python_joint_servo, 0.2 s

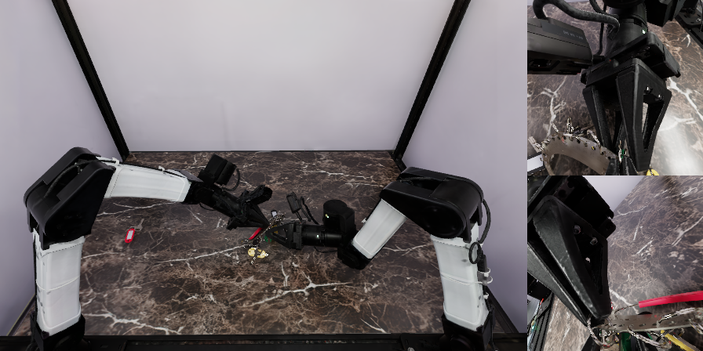R joints 45 120 39 69 -35 35, 277 -23 64, 22 96 -18, 69 -28 -67, 28. L joints -40 115 75 -10 48 41, 286 -2 91, -16 -84 -51, -99 17 2, 2. Camera -171 2 656, 76 0 -65, -1 -100 0
right.servo_j([0.777, 2.099, 0.679, 1.202, -0.615, 0.616])
right.gripper.move(0.028)
left.servo_j([-0.696, 2.013, 1.302, -0.171, 0.836, 0.721])
left.gripper.move(0.002)

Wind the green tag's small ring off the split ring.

right.servo_j([0.778, 2.099, 0.679, 1.203, -0.615, 0.616])
right.gripper.move(0.023)
left.servo_j([-0.699, 2.013, 1.306, -0.171, 0.841, 0.723])
left.gripper.move(0.000)
